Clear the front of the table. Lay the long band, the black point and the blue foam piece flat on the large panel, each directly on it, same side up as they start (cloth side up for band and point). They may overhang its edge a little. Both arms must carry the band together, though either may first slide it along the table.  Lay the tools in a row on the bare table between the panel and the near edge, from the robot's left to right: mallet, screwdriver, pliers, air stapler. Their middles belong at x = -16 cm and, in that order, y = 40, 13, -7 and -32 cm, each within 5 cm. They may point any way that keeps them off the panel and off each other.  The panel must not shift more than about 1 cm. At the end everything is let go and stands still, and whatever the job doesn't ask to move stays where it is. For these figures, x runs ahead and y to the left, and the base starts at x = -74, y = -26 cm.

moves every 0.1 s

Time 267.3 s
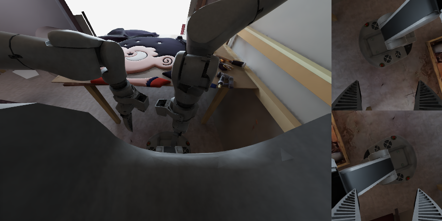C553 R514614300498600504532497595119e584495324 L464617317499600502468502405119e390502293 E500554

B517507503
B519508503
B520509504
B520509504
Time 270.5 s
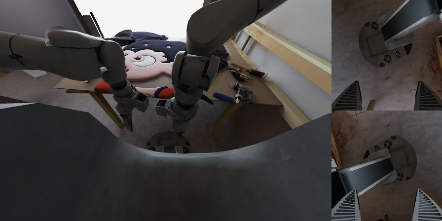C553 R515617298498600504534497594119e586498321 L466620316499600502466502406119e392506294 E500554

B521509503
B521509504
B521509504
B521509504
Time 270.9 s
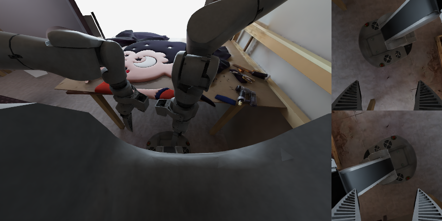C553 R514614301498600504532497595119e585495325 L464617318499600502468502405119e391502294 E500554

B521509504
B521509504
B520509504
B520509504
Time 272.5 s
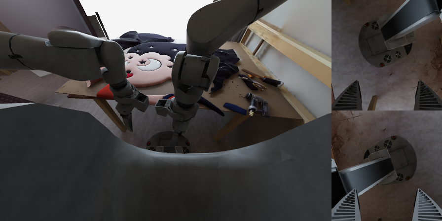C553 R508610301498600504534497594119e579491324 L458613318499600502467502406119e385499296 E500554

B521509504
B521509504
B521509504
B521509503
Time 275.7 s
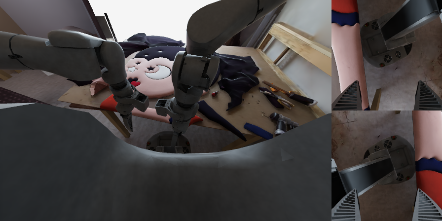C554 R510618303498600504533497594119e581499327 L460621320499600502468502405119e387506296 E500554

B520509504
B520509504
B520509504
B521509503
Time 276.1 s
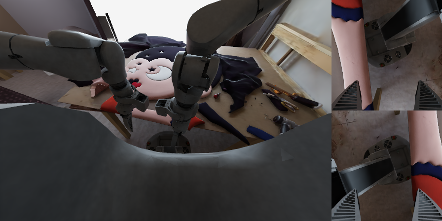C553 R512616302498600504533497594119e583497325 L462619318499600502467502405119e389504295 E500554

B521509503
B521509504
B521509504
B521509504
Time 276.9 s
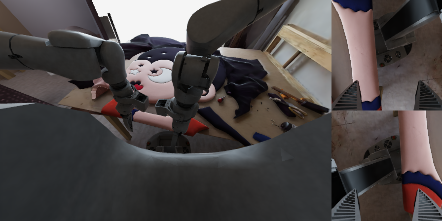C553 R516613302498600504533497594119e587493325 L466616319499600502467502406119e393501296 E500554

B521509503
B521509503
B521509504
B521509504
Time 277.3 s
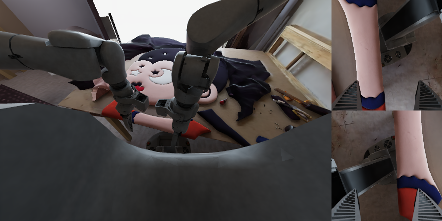C553 R511615300498600504532497595119e582495324 L461618316499600502468502405119e388503293 E500554

B521509504
B521509504
B520509504
B520509504
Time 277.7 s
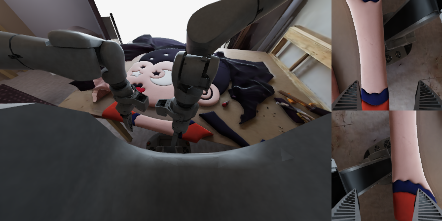C554 R513616299498600504532497595119e583496323 L463619315499600502468502405119e390504292 E500554

B520509504
B521509504
B521509504
B521509503
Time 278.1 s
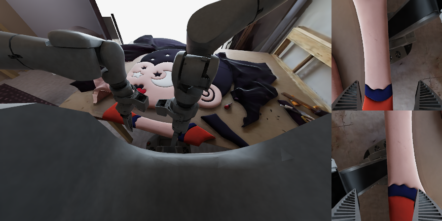C553 R510615302498600504533497594119e581496325 L460618319499600502467502406119e387503296 E500554

B521509503
B521509504
B521509504
B521509504
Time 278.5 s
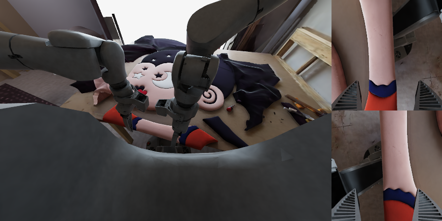C554 R512616300498600504532497595119e583497324 L462619317499600502468502405119e389505293 E500554

B521509504
B521509504
B521509504
B521509504
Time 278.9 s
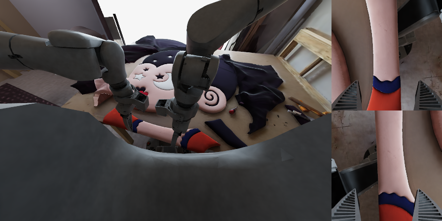C553 R513617300498600504533497594119e584498324 L463620317499600502467502405119e390506294 E500554

B521509504
B521509503
B516507502
B511505502
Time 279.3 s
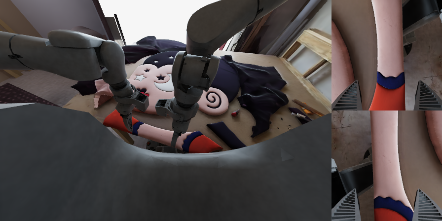C553 R513614302498600504533497594119e584494325 L463617318499600502468502405119e390502295 E500554

B507503501
B504502501
hold
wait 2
R496513501499499499500 L496512499500500501500
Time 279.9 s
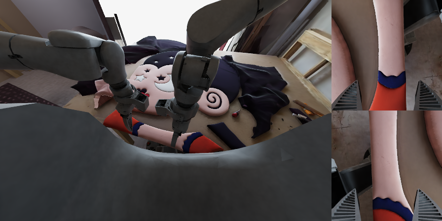C553 R513614302498600504532497595119e583495325 L463617318499600502468502405119e390503295 E500554

R492525501 L492525498
R492531498e479510506 L491530498500499501500
R492529497499499500500e479505505 L492528498e501505502
R493520500 L494521498e502499503
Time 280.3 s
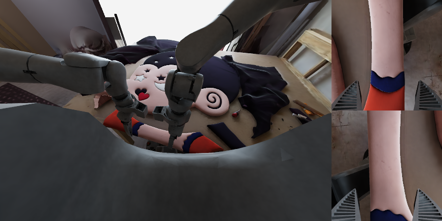C553 R510625302499600503531497595119e577499327 L460629316497600501469501405119e390506295 E500554

R496517500 L498513504
R498516498 L499513503501499500500
R499514498499499500500e490502501 L499514499
R499512498e490498501 L498512497
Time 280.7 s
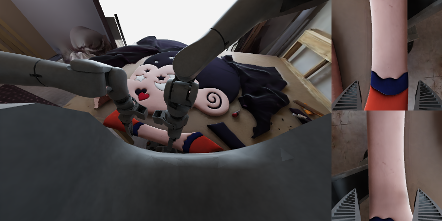C553 R509631301499600502530498595119e574502328 L459634317498600502470502405119e391507296 E500554

R498508501 L499510499e504498505
R498507501 L499508501e504497505
R499505500 L500502504
R500505499 L501503501
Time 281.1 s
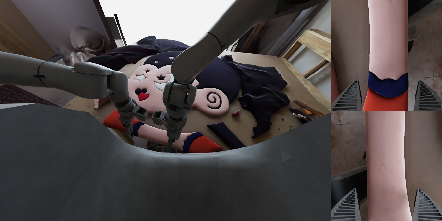C553 R509633302499600503530498595119e572502328 L459636317497600503470502405119e391507297 E500554

R500507499e495500500 L501506500
R500507499e494499500 L500507499
R499504501 L500505498
R500503502 L501504499
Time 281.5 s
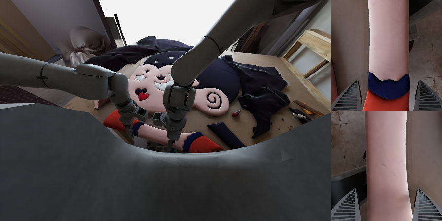C553 R509635302499600502530498595119e571502328 L459638317497600503470502405119e392508298 E500554

R500502501 L501503499
L501502499
hold
hold
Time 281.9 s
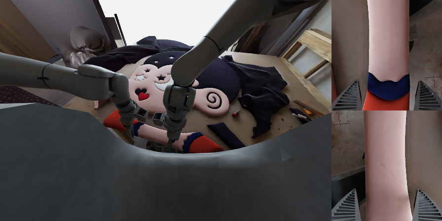C553 R509636302499600503530498595119e571502328 L459638317497600502470502405119e392508298 E500554

R500501499500500500460 L500501500500501500460
R500500499500500500460 L500501500500500500460
R500500500500500500460 L500500501500500500460
R500500500500500500460 L500500501500500500460
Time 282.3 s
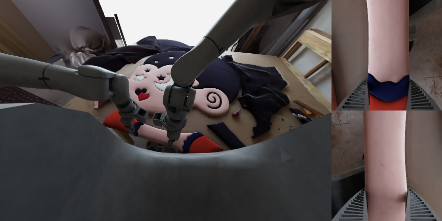C553 R509636302499600503530498595083e571502328 L459639317497600502470501405084e392508298 E500554

R500500500500500500460 L500500501500500500460
R500500499500500500460 L500499501500500500460
R500487500 L500487502
R501475501 L500474503
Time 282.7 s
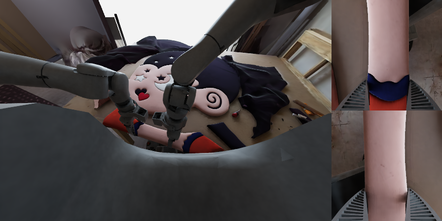C553 R509633302499600503530498595083e572500328 L459636317497600502469501405084e392507298 E500554

R502469510 L502469511
R504469519 L503469518
R505475528501499499490 L504476526501499500490
R506482533500499499490 L505483532501498500490
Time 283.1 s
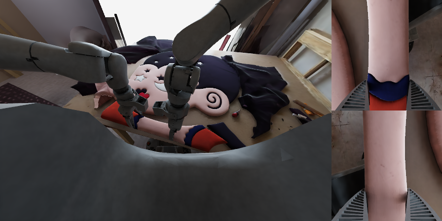C553 R511623310500600503529498596083e575492326 L460625324498600502470501404083e392500298 E500554

R503490522 L502492521e509484508
R503494522500499500490 L502496521e510485510
R504494531 L503494531501499500490
R504496523 L504496523
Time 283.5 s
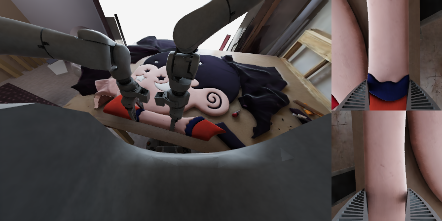C553 R512621321500600503528497596083e578492326 L461623334498600502472502404083e396496302 E500554

R505498520500499500490e509510500 L504499520500499500490
R506499527e510514501 L505500526
R506500529499499500490 L505501528500499500490
R506500529 L505501528500499500490
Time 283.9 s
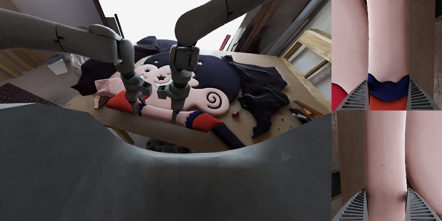C553 R514621332499600503526497597083e581496326 L463623345498600503474502404083e401496306 E500554

R507499531499499500490 L505501530500498501490e519493516
R507499533 L506501532e521492517
R503499519 L503499521
R504499519500499500490e497495500 L503499520500499500490
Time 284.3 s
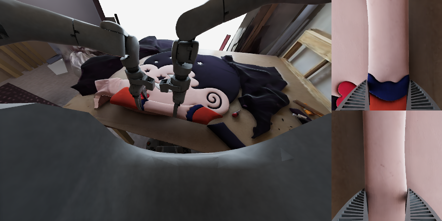C553 R516621343499600503524497597083e581499326 L465624355497600502475501403083e407494312 E500554

R505499529e495494500 L504499527
R506498535 L505500534500498500490
R504498519 L503501520
R504500519499499500490 L503501518e516495509
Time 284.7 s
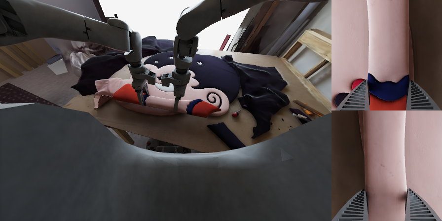C553 R518621354499600503522497597082e580499327 L466624365497600502477501403083e413495316 E500554

R506501528 L504501526e521495511
R507500535500499500490e490498501 L506498535501499500490
R505500520e492495501 L504499520
R504498521 L503501520
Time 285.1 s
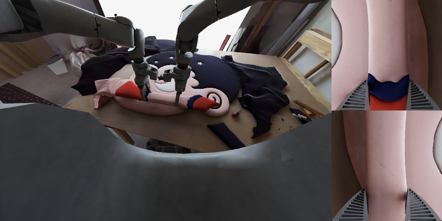C553 R520621365499600503521498598082e577499327 L469624375498600502478501402083e420494320 E500554

R505499530500499500490 L503501528500498500490
R505499531 L504501530e527500511
R504501530500499500490 L504502529e530501511
R505501534 L504499533500498501490
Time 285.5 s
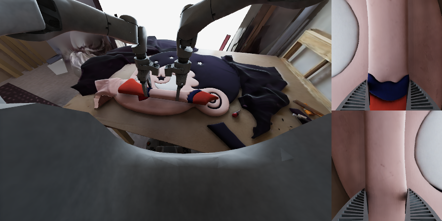C553 R521621378499600503519497598082e574501328 L470624387498600502480501402082e429495324 E500554

R504501521 L503500521
R504503518500499499490 L503503518
R504503521 L502503521
R503504522 L502503521501499501490
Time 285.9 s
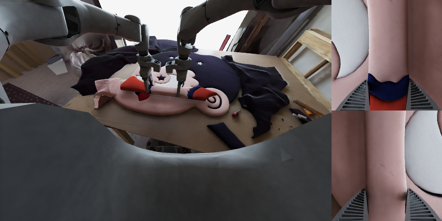C553 R523622388499600503518497598082e570504329 L472625396498600501482501402082e438499327 E500554

R502503512e496513501 L501503512e518501503
R501506507e498513501 L501506508e517501502
R501508507499500501490 L500506509
R502508508 L501507509
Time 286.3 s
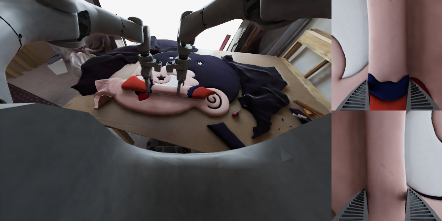C553 R524624392499600503517497599082e568509329 L472627400497600502483501402082e444501328 E500554

R501508504 L500508505
R501507503 L500507504
R501506503 L499506504
R500504502 L499503503e510500500
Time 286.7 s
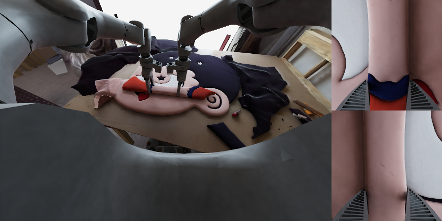C553 R524627393499600502517498599082e566512329 L472630401497600502483501402082e447504329 E500554

R500504500 L499504501e509499500
R501505501 L500502503
R501504501 L500502502
R501503500501500499528 L500502501500499500528
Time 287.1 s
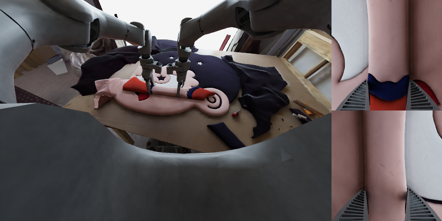C553 R524628393499600503517498599083e566514329 L472631401497600502483501402083e449504329 E500554

R501502500500500499528 L499502501500499500528
R500501500500500500524 L499502500500500500525
L500501499500500500505
hold
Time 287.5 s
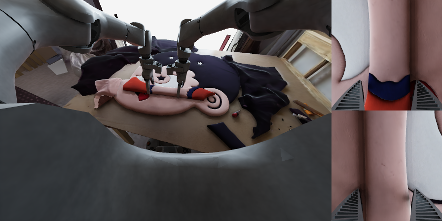C553 R524629393499600502517498599107e566514329 L473631402497600502483502402108e450504329 E500554

hold
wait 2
R500487500 L499489499
R500474500 L500476500
R504467499500499500500 L499463501
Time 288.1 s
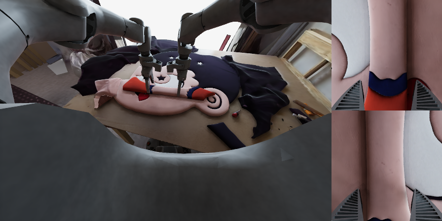C553 R525623393499600503516497599107e568509329 L472626401497600502483501401108e448500328 E500554

R507466496500498501500 L500456502
R515469492500497501460 L500462502
R520473490500496502460 L501470502
R527482489501495502468 L501484501
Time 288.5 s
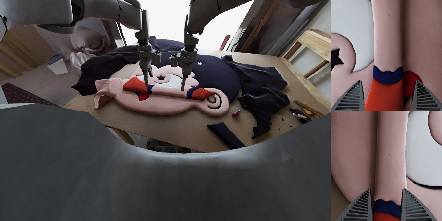C553 R530612389497600502511498599061e577499327 L472613401496600502483501401108e447493327 E500554

R531489488501494502493 L501493501e507492498
R533495486500493502500e543491485 L501498500e509494499
R534499486500493503500e543495483 L503495504
R519500489500496503500 L503497503
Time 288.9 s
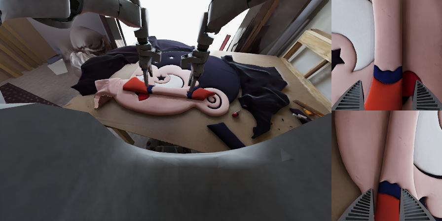C553 R542611384493600502501498600055e593494321 L472612401497600502484501401108e448491326 E500554

R521500490500496502500 L501499501
R529502487500493502500
R534503483500493502500
R519501489500496502500 Le508497499
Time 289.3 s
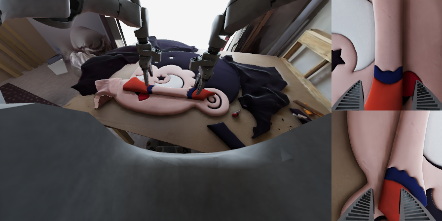C553 R553612379491600502493497600055e603492315 L472613401496600502483501401108e448491326 E500554

R519501490500496502500 Le509496499
R529503486500493502500 L504495503
R533503483499493502500
R518500490499496502500e519506485
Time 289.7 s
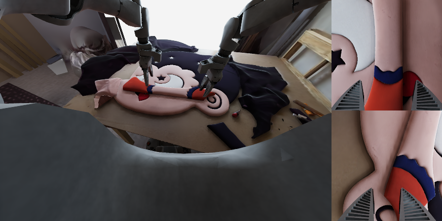C553 R563613374488599501485497599055e612492308 L472612401497600502483502402108e450490326 E500554

R519501490500496502500e519508484
R527504484500493502500
R533504481499493503500
R518500490499496502500 Le508498499
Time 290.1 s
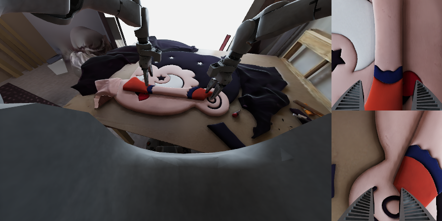C553 R573614368485599499477497597055e620495301 L472612401497600502483501401108e451490326 E500554

R519501490499496502500 Le509498499
R529503486499493502500 L502497502
R534503483499493502500
R520501490500496501500
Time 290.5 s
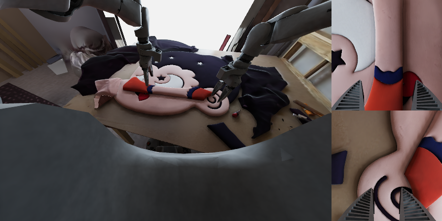C553 R583615363483598497468497595055e625497294 L473612401497600502483501401108e452489326 E500554

R520501490500496502500 L498501500
R529503485499494502500
R534504483499493502500
R521502490499496501500e508513487
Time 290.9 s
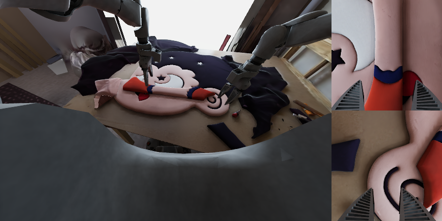C553 R593616358481598495461497592055e629501288 L472612401497600502483501401108e453489326 E500554

R521502489499496501500e507514488 Le508499499
R528505484499494502500 Le508499499
R534506481498493503500 L503497502
R522504488499496501500
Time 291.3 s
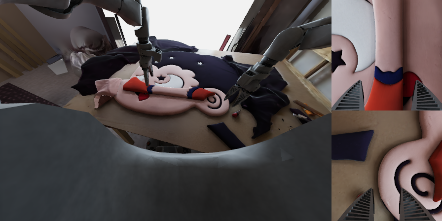C553 R603616354478597493453496588055e631505283 L473612401497600502483502402108e454489326 E500554

R521505487498496500500 L497502500
R524504486498494501500 L497501500
R526505485498495501500 L500501499
R521505488499496501500
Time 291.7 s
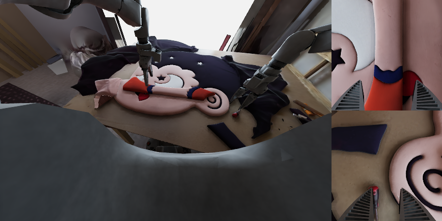C553 R611618349477597489448497585055e632507282 L472612401496600502483501401108e455489326 E500554

R516504491499497500500
R512502493499497500500
R511502494 Le506499499
R510502494499498500500 Le507499499
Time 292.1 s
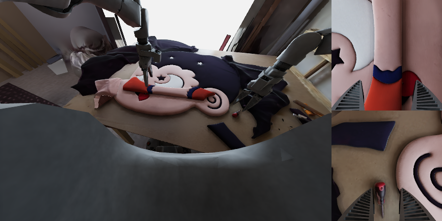C553 R616618347476596488445497583055e632509282 L472612401497600502483501401108e455489325 E500554

R508502495 L502498502
R508502496499498500500
R507501496e499497504
R507501496500498500500
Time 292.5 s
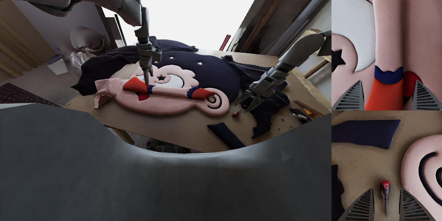C553 R618619345476596487443497582055e632509283 L472612402497600502483501401108e456488325 E500554

R505500499
R504500499
R503501498
R502501499
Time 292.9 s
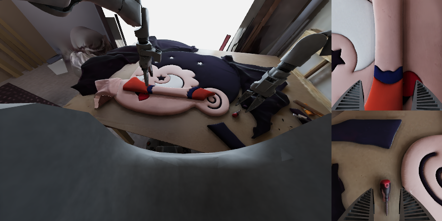C553 R619619345476596487442496582055e632509283 L472612401497600502483501401108e456488325 E500554

R502501499
R502501499
R502501499
R502501499
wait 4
R498512498499498500500
R497522496499496500500
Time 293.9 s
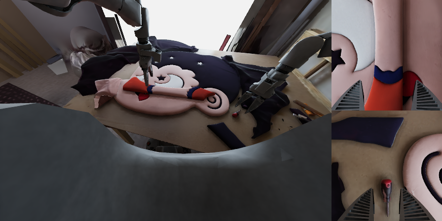C553 R619622344477596486441497581055e632509284 L472612401497600502483501401108e456488325 E500554

R497519497500496500500
R496515498
R495513500
R496512500
